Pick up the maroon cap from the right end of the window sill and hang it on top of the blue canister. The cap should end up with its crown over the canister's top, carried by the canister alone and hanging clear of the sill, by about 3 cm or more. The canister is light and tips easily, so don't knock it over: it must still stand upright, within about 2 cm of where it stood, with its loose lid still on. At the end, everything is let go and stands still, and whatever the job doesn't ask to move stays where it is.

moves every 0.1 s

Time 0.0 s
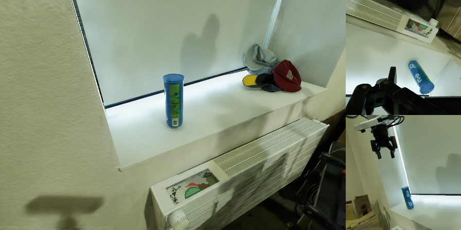C531 R592491381463593493444472422088e668439278

R504506511500494496460
R508512522500489492460
R513519538499482487463
R517524550498477483472
R518526558498473480481
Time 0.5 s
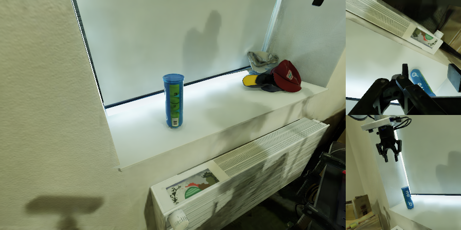C531 R596497389473596489455477414053e662436286

R518528563498472478490
R519527565498471477500
R519527565497471477500
R521526565497471477500
R521526565497471477500
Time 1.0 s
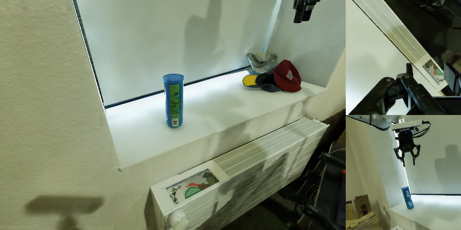C531 R602510409501599484482484403048e642432307

R522526565498471477500
R521525565498471477500
R521525565498471477500
R521526566498471477500
R522528568499471478500
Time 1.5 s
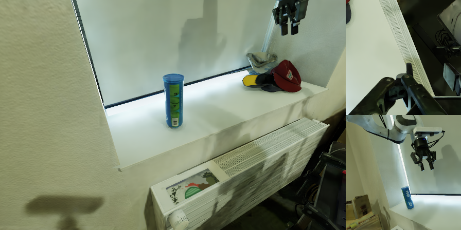C531 R609521429531594488513483402048e621437324

R523529569499471478500
R523530569499471479500
R523530569499471479500
R522530568499471479500
R521530568499471479500
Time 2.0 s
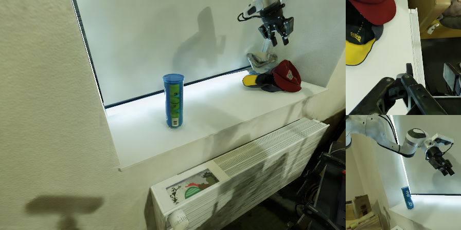C531 R617534451556583503542475413048e608447336

R520531567499472479500
R519532567498472480500
R517531563498474481500
R516530560498475482500
R513525553499478485500
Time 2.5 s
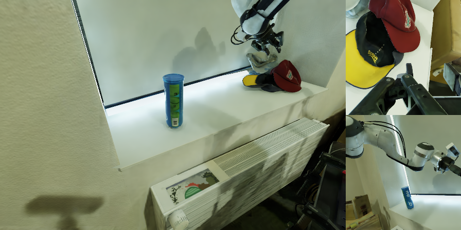C531 R623546471570568523561462430048e601458345

R511521547499481487500
R507511533499487491500
R504503523500492495500
R501497516500496497500
R501495512500497498500
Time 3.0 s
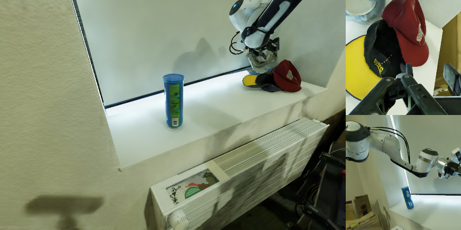C531 R625552478572562531565456438048e599463350

R501495510
R502496509
R503498508
R502500506
R501501503
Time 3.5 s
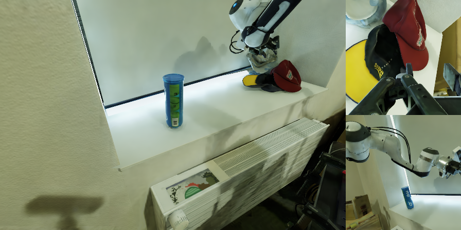C531 R626550480572561532565455439048e599464351

R499501501
R498501500
R498500499
R498500499
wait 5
R505513504495498496500
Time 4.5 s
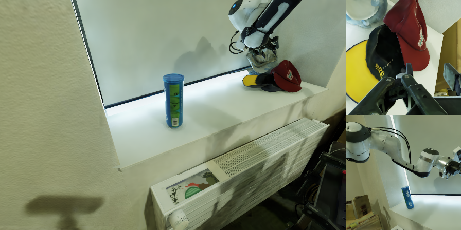C531 R626551481572561533566454440048e598465351

R510526510490495490500
R510524510491496491500
R514531514490496488500
R515534516489496486500
R514529515489496486500
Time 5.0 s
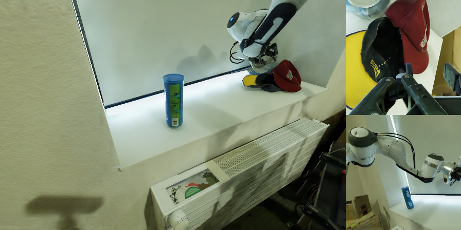C531 R630561484576557530564441451048e598473357

R517532517490496486500
R520533518490496487500
R523534519490496487500
R527534519491497488500
R529533519493497490500
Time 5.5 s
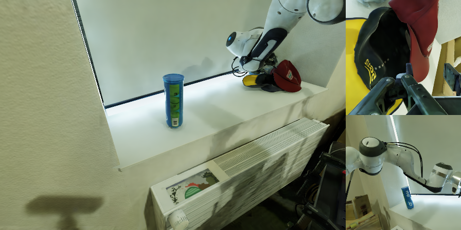C531 R638574489581551528558428462048e599487364

R528530519494498491500
R518519515496498494500
R515514514498499495500
R513510512499499497500
R513509511499499497500
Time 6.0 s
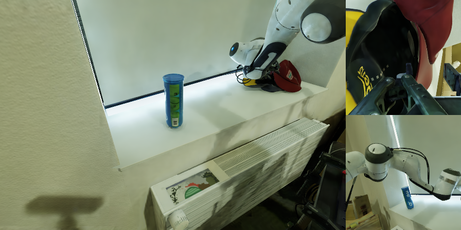C531 R647582493584548527555424466048e602496369

R513509510
R508507509
R506506508
R504505508
R504505508
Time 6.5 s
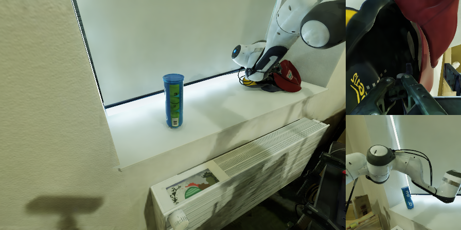C531 R651585494584547527554423466048e604499371

R505505508
R506506508
R506506508
R504504507
R501502506
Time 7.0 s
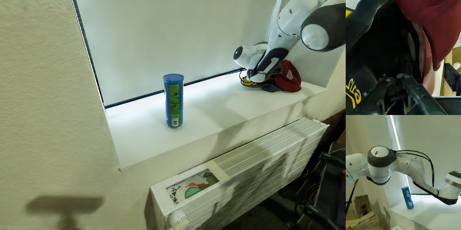C531 R654586495584547527554423466048e606501371

R499501505
R497500505
R497500505
R497500505
R498501504
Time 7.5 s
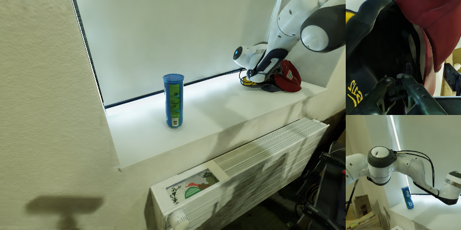C531 R653587496584547527554423467048e606502372

R500501502
hold
hold
R501498500
R501498500
R500498500
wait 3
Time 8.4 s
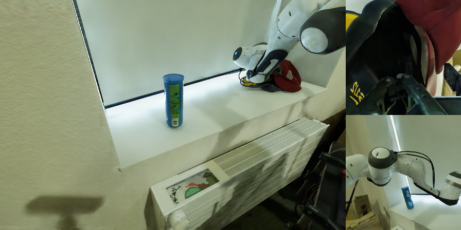C531 R653587497584546528554422467048e606503372

R501499499500500500460
R500499499500500500460
R500500499500500500460
R499500499500500500464
R499500499500500500473
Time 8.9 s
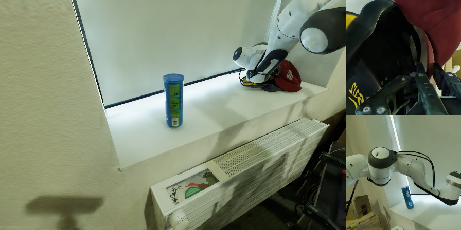C531 R654586497584546528554422467016e606502372

R499500499500500500482
R498502498500500500486
R497503498500500500488
R497503498500500500488
R498503498500500501489
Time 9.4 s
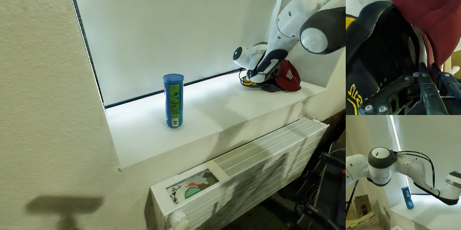C531 R653586497584546528553422467011e606502372

R499503498
R500503498
R500502498
R500502498
R499490498
R499477498
R495459496
R491443493
R483431487499500500491
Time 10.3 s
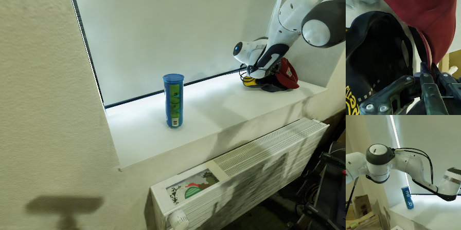C531 R652578497584546529554423466007e605497370

R477424482498500500492
R468426475498500500495
R463429470
R475447474
R490465479
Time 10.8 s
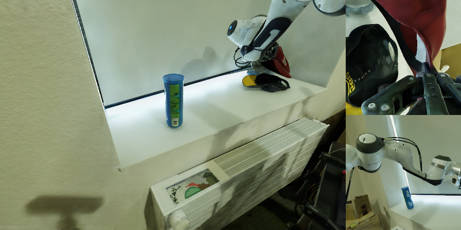C531 R638557491583547529555424466002e600481363

R504480486498501498498
R512487492498501497498
R513488495499501497498
R509486498
R506486499
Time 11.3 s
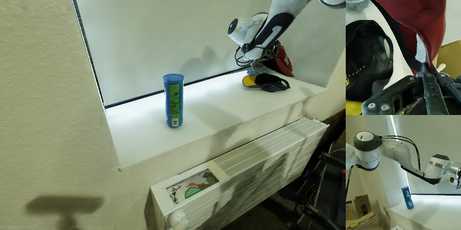C531 R640555489584546528554422467002e599478361

R503489499
R501493499
R500498499
hold
R499503499
